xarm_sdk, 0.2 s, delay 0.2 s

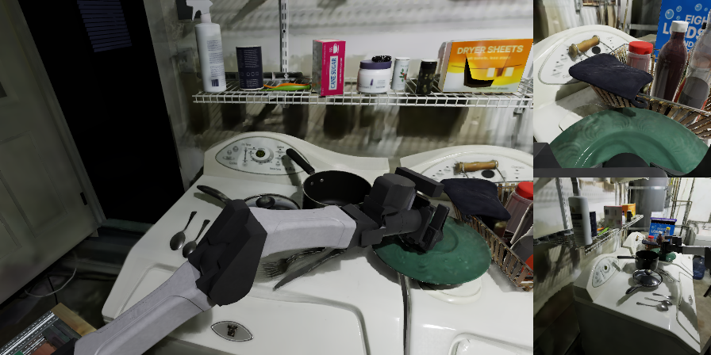R 600 -428 87, 79 -57 -25, -57 -82 5, 49. Camera -14 -373 542, 74 44 -50, 49 -87 -5
arm.set_servo_cartesian([600.2, -428.3, 86.8, 169.1, -75.1, -24.5])
arm.set_gripper_position(561)

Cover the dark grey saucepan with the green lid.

arm.set_servo_cartesian([602.7, -429.1, 85.2, 168.8, -75.3, -24.2])
arm.set_gripper_position(81)
